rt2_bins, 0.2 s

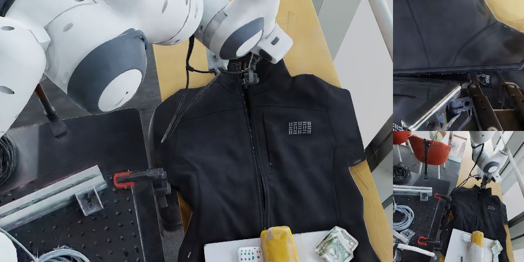R 580 397 46, -1 -1 -100, 6 100 -1, 23. Camera 368 -222 1113, 6 42 -91, 99 -15 0

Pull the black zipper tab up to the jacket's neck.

0 128 128 142 128 128 128 73
